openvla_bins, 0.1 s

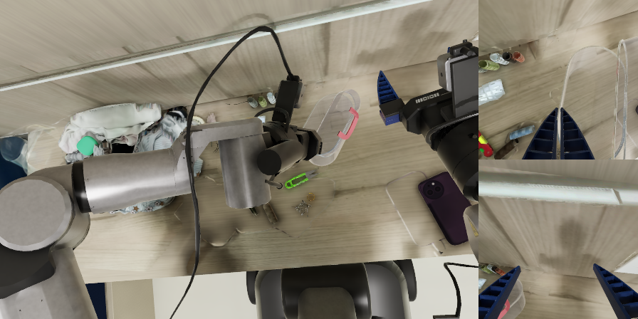R 286 -146 562, -10 -76 65, 93 -30 -20, 102. L 134 -52 734, 47 -20 86, 88 15 -45, 3. Camera 863, -23 -8 -97

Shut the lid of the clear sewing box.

128 128 128 128 128 128 255 130 126 129 132 129 133 0
